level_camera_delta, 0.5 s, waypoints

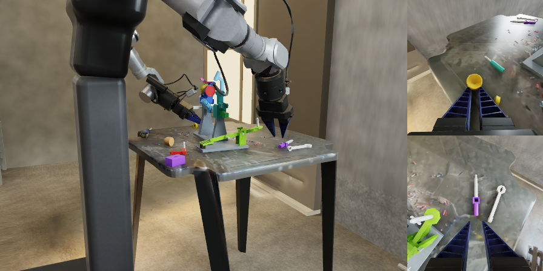R 253 270 1225, 26 87 42, 85 1 -53, 28. L -4 310 1638, 85 50 -19, -22 1 -98, 16. Camera 325, 0 22 98, 100 0 0

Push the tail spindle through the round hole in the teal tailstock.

R500501500499502499501 L494451499490489507484
